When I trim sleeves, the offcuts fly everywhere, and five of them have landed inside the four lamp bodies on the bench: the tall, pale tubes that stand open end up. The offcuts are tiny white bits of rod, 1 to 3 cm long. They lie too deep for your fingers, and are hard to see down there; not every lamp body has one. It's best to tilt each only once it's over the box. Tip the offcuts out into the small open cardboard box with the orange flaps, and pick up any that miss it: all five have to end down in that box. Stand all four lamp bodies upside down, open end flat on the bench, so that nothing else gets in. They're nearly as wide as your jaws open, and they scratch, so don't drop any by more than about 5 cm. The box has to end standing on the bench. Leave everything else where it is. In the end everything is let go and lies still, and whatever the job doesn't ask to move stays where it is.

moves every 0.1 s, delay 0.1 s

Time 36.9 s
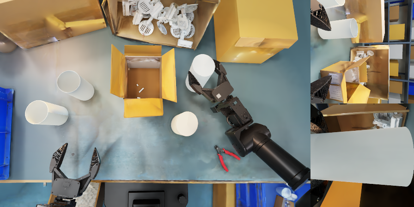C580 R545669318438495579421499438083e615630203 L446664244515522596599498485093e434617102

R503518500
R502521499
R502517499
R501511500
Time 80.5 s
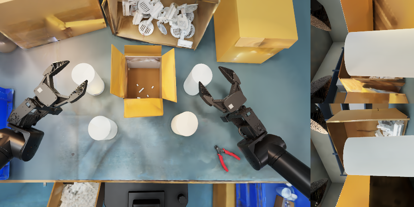C580 R554661308439495579421500438092e624620195 L441661307571495570430499571092e379621196

L494502494
L494502494
L494501496
L496500498
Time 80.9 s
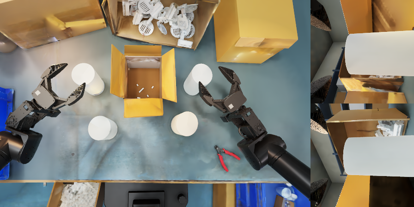C580 R554661308439495579421500438092e624620195 L440662305571495570430499571092e379620195

L498500499
hold
hold
hold
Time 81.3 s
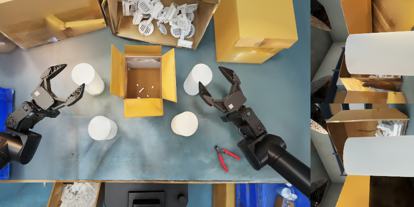C580 R554661308439495579421500438092e624620195 L439662305571495570430500571092e379620194

hold
hold
hold
hold
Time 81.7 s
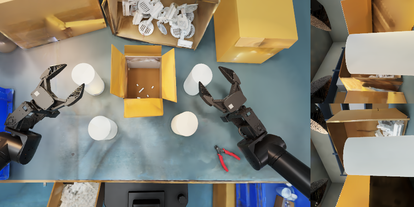C580 R554661308439495579421500438092e624620195 L439662305571495570430499571092e379620194

hold
hold
hold
hold
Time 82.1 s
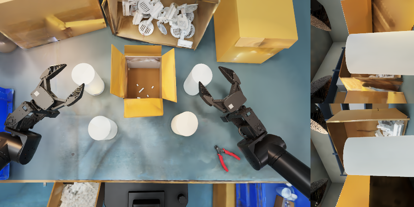C580 R554661308439495579421500438092e624620195 L439662305571495570430499571092e379620194

done
